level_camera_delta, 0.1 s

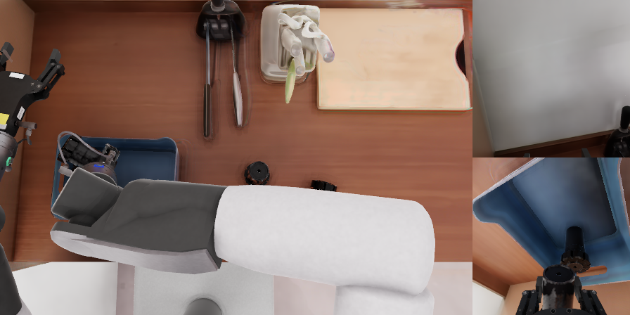R -247 691 95, -32 89 31, -53 11 -84, 40. L -319 561 250, 16 23 96, 99 0 -17, 70. Camera 849, 0 99 16, 100 0 0

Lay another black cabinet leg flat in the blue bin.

R529506502509478483460
